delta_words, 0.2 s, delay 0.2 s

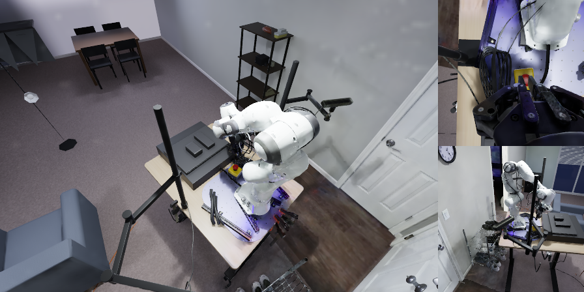R 127 927 780, 25 95 -20, -70 3 -71, 13. Camera 1141, 0 73 68, 100 0 0

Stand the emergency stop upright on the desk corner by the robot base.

R left 32 down 72 away 6 tipnear 5 ccw 8 tipright 1 open 67
